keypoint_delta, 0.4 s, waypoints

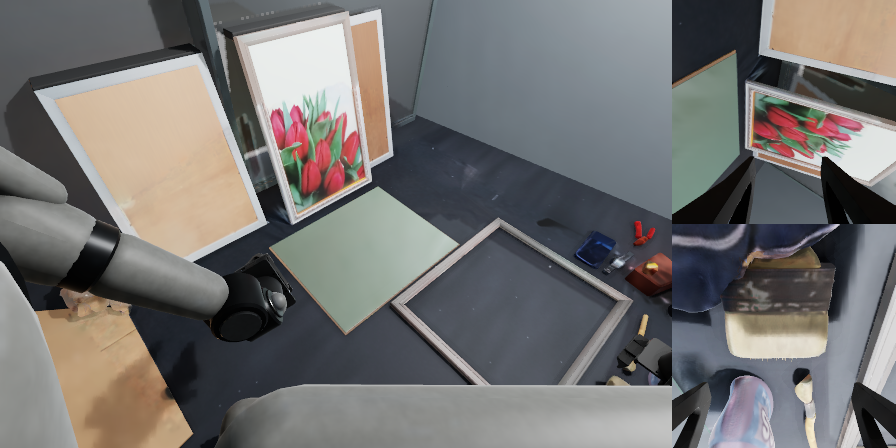R 613 681 227, 14 99 10, -60 0 80, 89. L -138 514 382, -24 42 88, -45 -85 28, 42. Base. Camera 751, 0 72 69, 100 0 0

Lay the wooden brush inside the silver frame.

R501559497506499500500498507 L500500500498497501502504499 B500500500
